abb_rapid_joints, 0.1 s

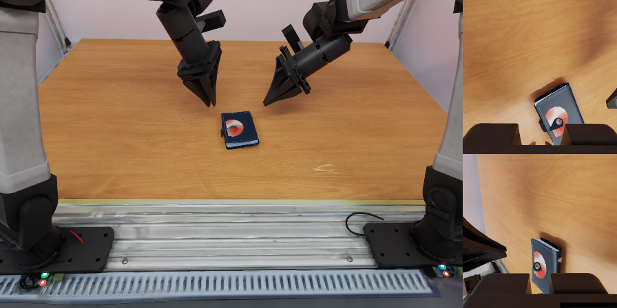R joints 16 115 75 -35 -51 17, 310 -73 75, -5 79 -61, 8 -61 -79, 0. L joints -30 113 86 -47 19 -15, 308 56 76, 7 -40 -91, -31 -88 37, 12. Camera -196 31 425, 70 -3 -71, -3 -100 2
T_ROB_R: MoveAbsJ [15.7,114.9,74.6,-34.5,-50.7,16.9], vmax, fine, tool0;
T_ROB_R: g_MoveTo 0.0;
T_ROB_L: MoveAbsJ [-29.5,113.3,86.2,-47.3,18.8,-15.0], vmax, fine, tool0;
T_ROB_L: g_MoveTo 11.7;

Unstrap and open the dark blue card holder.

T_ROB_R: MoveAbsJ [16.4,115.7,72.4,-33.7,-50.5,18.0], vmax, fine, tool0;
T_ROB_L: MoveAbsJ [-30.8,107.7,80.5,-41.3,20.3,-3.5], vmax, fine, tool0;
T_ROB_L: g_MoveTo 14.7;
